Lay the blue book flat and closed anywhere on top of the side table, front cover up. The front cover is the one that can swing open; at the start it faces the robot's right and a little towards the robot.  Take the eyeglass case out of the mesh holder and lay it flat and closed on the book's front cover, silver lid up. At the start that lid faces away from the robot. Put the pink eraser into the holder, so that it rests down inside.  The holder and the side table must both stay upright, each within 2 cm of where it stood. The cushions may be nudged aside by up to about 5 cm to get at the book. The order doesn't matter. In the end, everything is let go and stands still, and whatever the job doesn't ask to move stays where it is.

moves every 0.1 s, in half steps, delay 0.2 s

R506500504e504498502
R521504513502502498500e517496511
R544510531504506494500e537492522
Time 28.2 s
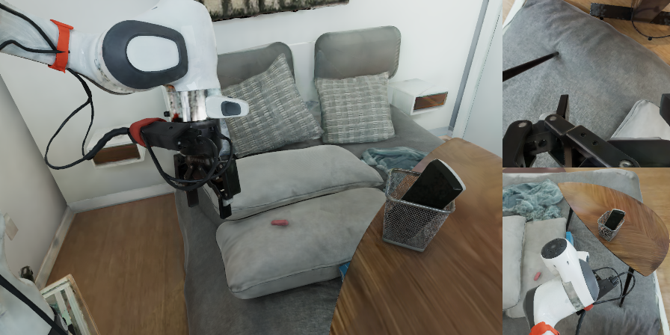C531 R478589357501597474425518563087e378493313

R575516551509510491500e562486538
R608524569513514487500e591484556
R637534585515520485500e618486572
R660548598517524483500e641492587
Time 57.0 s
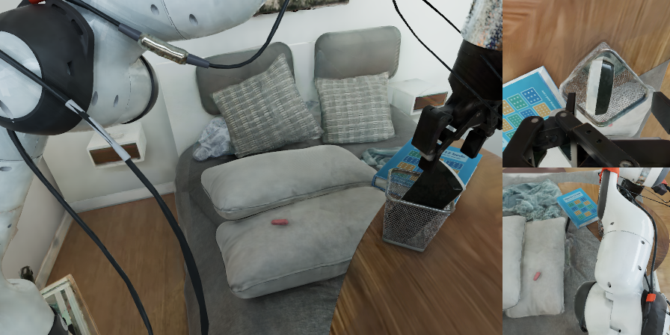C531 R570561344499598518406505466075e455519335

R508528499496510504500
R508524497496506502500
R510522497
R510524499
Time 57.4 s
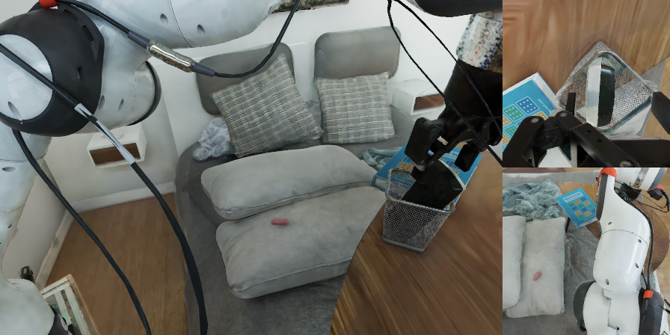C531 R569566345496598517404501471075e455520336

R510526499
R508526499
R506520496
R506512496496502498493
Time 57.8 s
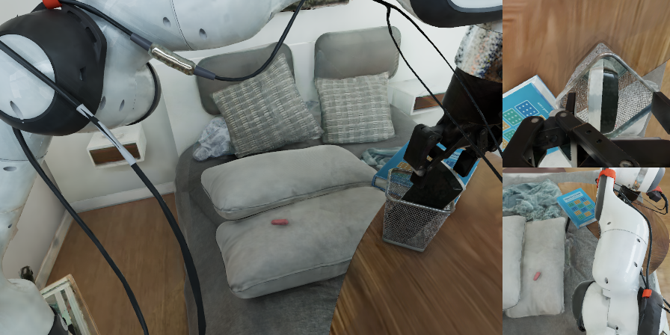C531 R570569346496598517404501472075e455520337

R504506494496502498493
R504502494498502498494
R502500494
R502500494
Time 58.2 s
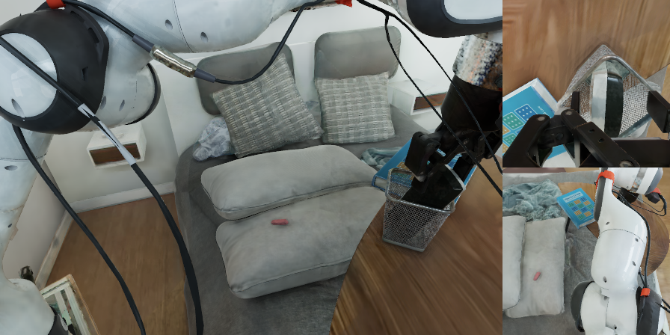C531 R570571346496598517404501472068e455520337

hold
hold
hold
hold
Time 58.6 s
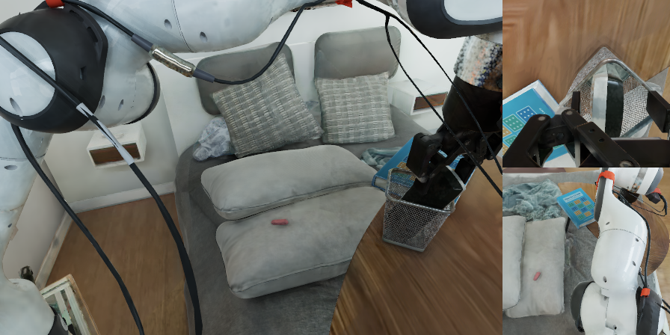C531 R570571345497599517404501473067e455520337

hold
R500500500498500500493
R500500500498500500493
R500500498498500500494
hold
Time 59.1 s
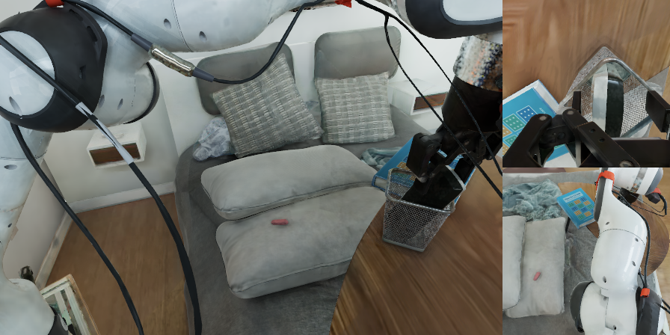C531 R570571346497599517404502473063e455520337

hold
hold
hold
hold
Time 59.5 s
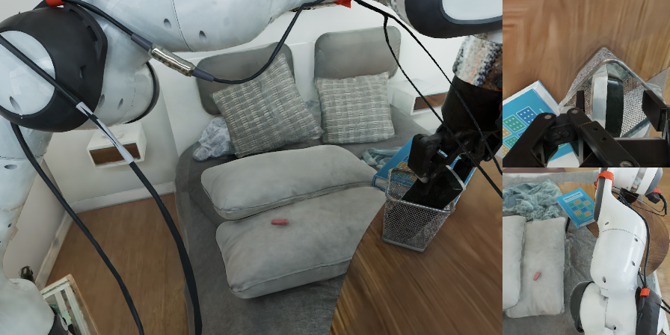C531 R570571345497599516404501473060e455520338

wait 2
R500500502500498500460
R500500502500498500460
R500500500500498500460
R500500500500500500460
R500500500500500500461
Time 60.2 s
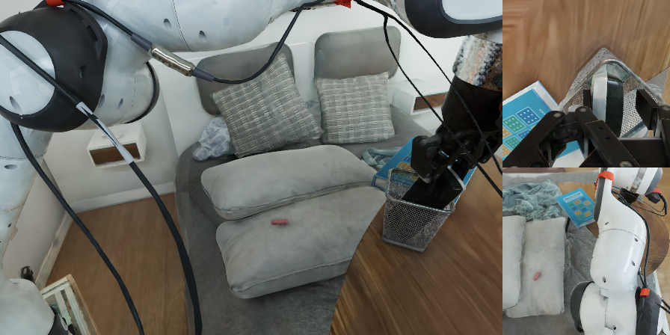C531 R570571345497599516404501473043e454520338

R500500500500500500469
R500500500500500500469
R500500500500500500469
hold
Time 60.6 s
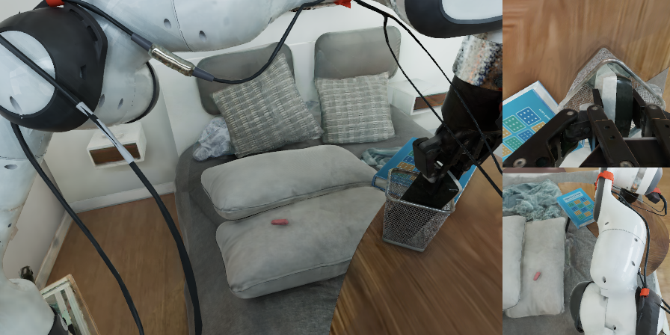C531 R570571345497599516404501473030e454519337

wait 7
R500470500502500498490
R498440500502500494490
R498406494505500488490
R495380490505500486490
R489364481505500484490
R485360477505500484490
R483362477505500482490
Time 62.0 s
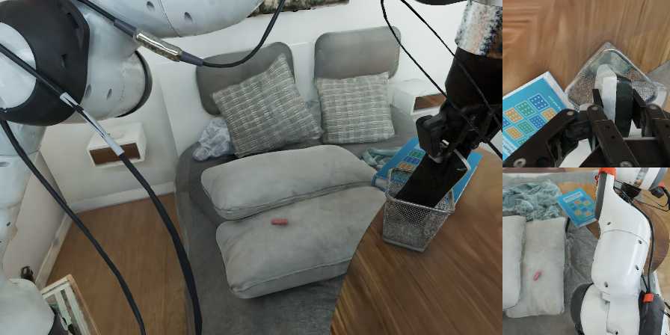C531 R571560345503598518404508473030e452516336

R481364479505498482490
R485406487505498488490
R488448493502498494490
R496484498
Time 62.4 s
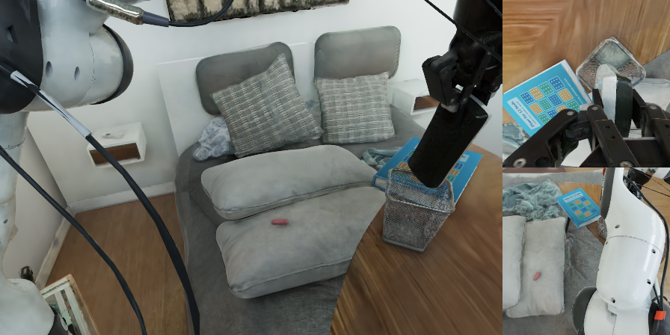C531 R569539341514597520405519474030e447511333

hold
R502508500
R502506500
R502504500
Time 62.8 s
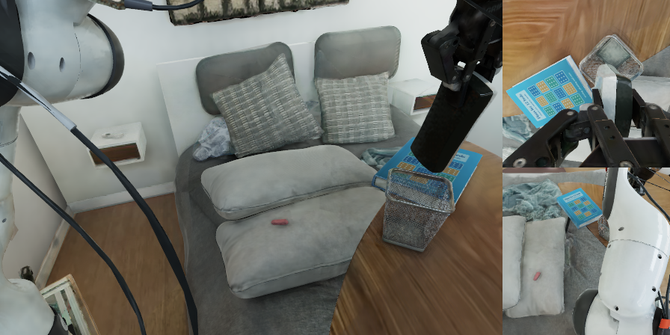C531 R568534341516596521406522474030e445510332

hold
R502496500
R504494498
R504494500
